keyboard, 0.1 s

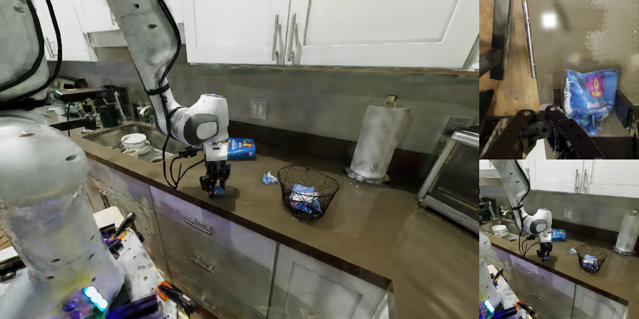R -78 434 594, 0 100 0, 56 0 83, 56. Camera 448, 1 45 89, 100 -1 0

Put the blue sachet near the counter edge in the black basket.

> r2 x41
